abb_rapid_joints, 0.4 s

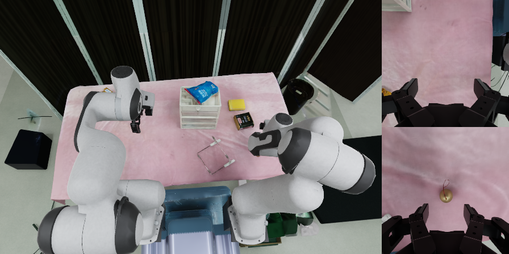R joints 11 -11 -37 -172 -21 161 -43, 289 -351 80, -1 0 -100, -13 -99 0, 55. L joints 1 -40 0 -154 1 113 46, 328 257 309, -2 1 -100, -100 1 2, 85. Camera -184 36 1210, 48 -1 -88, 0 -100 1
T_ROB_R: MoveAbsJ [11.1,-11.0,-36.7,-171.8,-20.8,161.4,-43.0], vmax, fine, tool0;
T_ROB_R: g_MoveTo 54.7;
T_ROB_L: MoveAbsJ [0.9,-40.0,-0.2,-154.3,0.9,113.4,45.8], vmax, fine, tool0;
T_ROB_L: g_MoveTo 84.9;

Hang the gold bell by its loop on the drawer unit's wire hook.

T_ROB_R: MoveAbsJ [21.2,3.8,-34.9,-170.5,20.4,173.2,-71.2], vmax, fine, tool0;
T_ROB_R: g_MoveTo 55.0;
